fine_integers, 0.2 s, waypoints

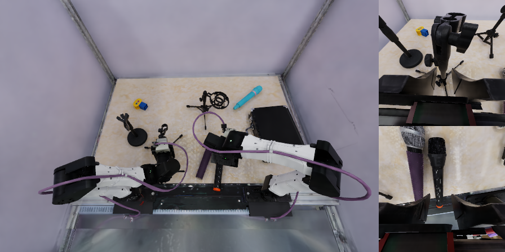R 127 -107 93, 28 -7 -96, -20 -98 2, 58. L 216 172 90, 98 11 -18, 11 -99 -1, 45. Camera -109 18 862, 49 4 -87, 1 -100 -4
12743,-10707,9323,30482,-2966,4515,5815,21593,17222,9018,-23511,-1267,-19612,4456

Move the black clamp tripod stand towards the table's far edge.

13164,-10613,8561,30496,-2948,4371,5846,21593,17222,9018,-23507,-1256,-19615,0
